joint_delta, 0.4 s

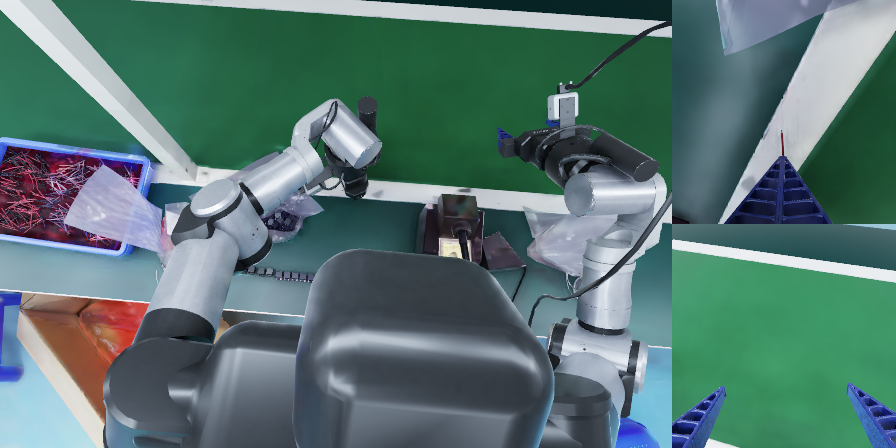R joints -24 -38 -11 -103 -45 68 -97, 541 -326 208, 78 20 -59, 26 -97 2, 103. L joints -69 15 -50 -51 56 81 -71, 448 20 33, 1 -3 -100, 89 45 0, 2. Camera 81 28 972, 27 2 -96, 9 -100 0

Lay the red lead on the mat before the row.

L498520485445520518465498
